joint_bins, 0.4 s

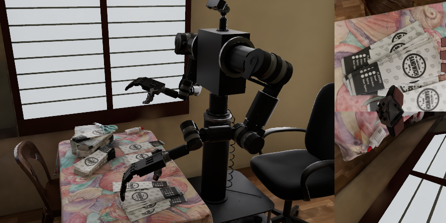R joints 95 -78 -132 -109 -90 86 63, 353 -473 239, 93 1 -38, 1 -100 0, 117, tips -37 84 168, 68 210 227, 65 238 202, 65 258 170. L joints 66 93 81 75 152 37 44, 557 362 82, 9 -78 -62, -72 -48 50, 117, tips -33 -92 163, 53 -217 211, 48 -243 186, 46 -261 153. Camera 947 1677 957, -32 -88 -34, -94 34 0

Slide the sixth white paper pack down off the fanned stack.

128 128 128 128 128 128 128 255 128 128 128 128 128 128 128 128 128 128 128 128 195 106 123 191 80 120 133 244 128 128 128 128 128 128 128 128 128 128 128 128
